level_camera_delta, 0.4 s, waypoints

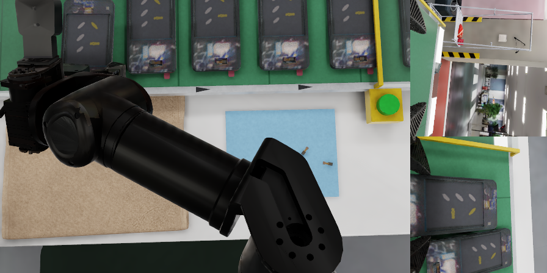R -219 759 213, 2 88 48, 100 0 -4, 86. L -566 675 144, -11 4 99, 99 -8 11, 94. Camera 840, -2 99 12, 100 3 0

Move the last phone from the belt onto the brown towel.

R513497448499498501483 L500500500500500500501
